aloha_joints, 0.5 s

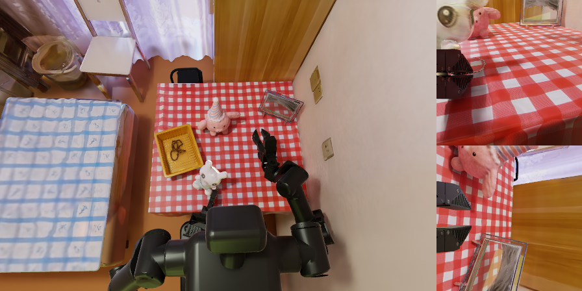R joints 2 -24 6 -136 -47 57 -36, 516 -194 158, 87 6 -49, 7 -100 0, 25. L joints 26 40 -56 -132 -91 44 -23, 259 40 21, 82 -31 -49, -46 17 -87, 3. Camera 71 36 1221, 34 -2 -94, -6 -100 0
[0.458, 0.693, -0.970, -2.311, -1.592, 0.771, -0.404, 0.03, 0.033, -0.419, 0.109, -2.367, -0.827, 0.990, -0.624, 0.24]

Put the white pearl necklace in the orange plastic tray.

[0.493, 0.697, -1.014, -2.396, -1.728, 0.773, -0.498, 0.00, 0.033, -0.419, 0.109, -2.367, -0.827, 0.990, -0.624, 0.26]
